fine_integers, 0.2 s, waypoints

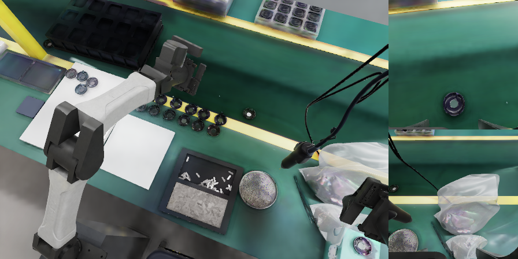R 340 -303 227, 74 1 -67, 1 -100 0, 73. L 599 209 52, 74 -11 -67, -16 -99 -1, 73. Camera 151 -3 762, 38 16 -91, 38 -93 0
33956,-30280,22700,-28626,-136,-12766,7303,59889,20932,5226,28063,-2295,12582,7323

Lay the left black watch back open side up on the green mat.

33951,-30278,22686,-28628,-137,-12758,7303,61145,20776,3910,28059,-2090,12638,7323
